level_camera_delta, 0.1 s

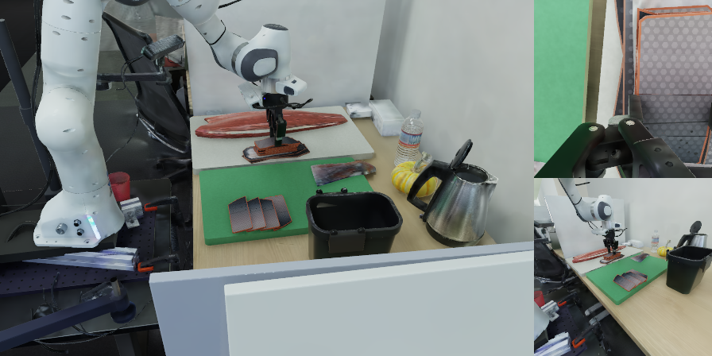R 29 669 1168, 0 100 0, -27 0 96, 51. Camera 741, 0 57 82, 100 0 0

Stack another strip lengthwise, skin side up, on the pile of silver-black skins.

R500503501500499500515
